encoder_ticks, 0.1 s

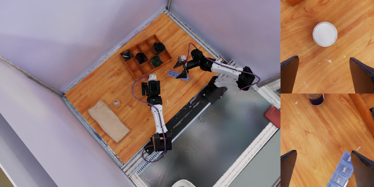R joints 12 62 34 -5 -44 -16, 263 -137 151, 45 80 -39, 84 -53 -13, 80. L joints -36 82 59 -24 -1 0, 303 86 141, 56 -39 -73, -58 -81 -1, 70. Camera 90 399 1467, 17 -17 -97, -68 -73 1
2186,2748,2434,1988,1550,1860,80,1638,2980,2725,1775,2037,2050,70

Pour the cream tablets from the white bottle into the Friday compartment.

2186,2748,2434,1988,1550,1860,80,1639,3018,2718,1843,2040,2049,66
